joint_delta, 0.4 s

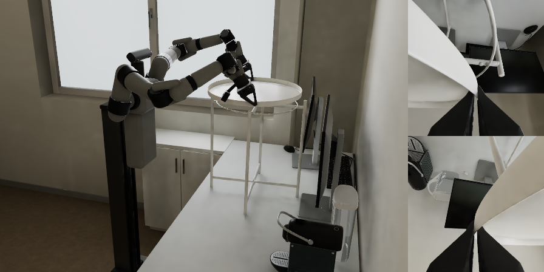R joints -74 25 -31 -83 -39 -68 -80, 545 -17 560, 52 16 -84, -27 96 2, 4. L joints -65 92 -30 -104 -38 -65 -51, 426 397 573, 52 15 -84, -27 96 1, 4. Camera 927 -1647 1020, -33 88 -34, 94 35 0

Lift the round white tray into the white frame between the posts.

R492381517585423486506496 L554500536567397468608496
